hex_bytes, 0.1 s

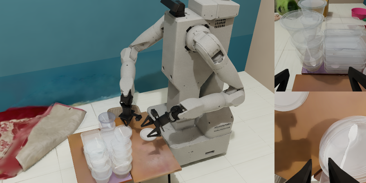R -68 1301 1516, 1 100 0, -50 1 -87, 25. L 49 1145 1275, -87 37 -34, -36 1 93, 89. Camera 1408, 0 56 83, 100 0 0

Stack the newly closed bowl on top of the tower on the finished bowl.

80C80B816800800800B8380080080080080080002E
